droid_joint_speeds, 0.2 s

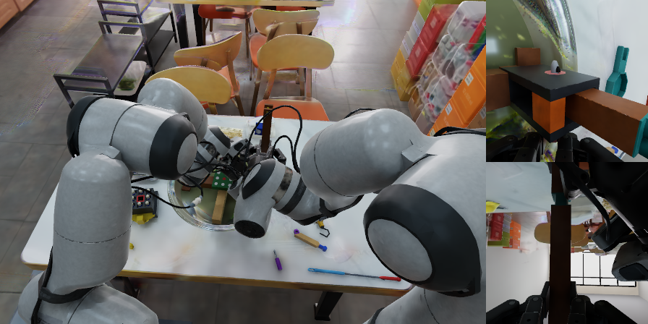R joints 22 4 17 -144 -124 124 -28, 541 -18 229, 96 -8 -26, 8 100 0, 25. L joints -17 33 1 -118 -64 130 42, 501 -13 25, -16 -67 -72, -5 -73 69, 16. Camera -120 -2 952, 63 5 -78, 8 -100 0

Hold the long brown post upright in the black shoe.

[0.00, 0.00, 0.00, 0.00, 0.00, 0.00, 0.00, 1.00, 0.00, 0.00, 0.00, 0.00, 0.00, 0.00, 0.00, 0.69]
